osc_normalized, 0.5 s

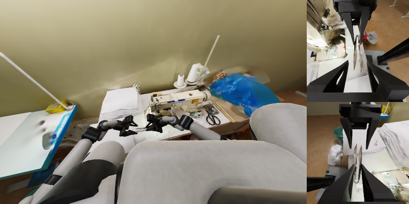R 316 112 137, -10 83 -54, 99 12 0, 18. L 310 185 139, 6 -79 -61, -100 -7 -1, 49. Base. Camera 63 61 669, 68 2 -74, 0 -100 -2

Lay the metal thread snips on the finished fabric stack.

[0.002, -0.002, -0.003, 0.004, 0.006, -0.005, 1.00, 0.015, -0.054, -0.052, 0.004, -0.009, 0.015, -0.10, 0.000, 0.000, 0.000]
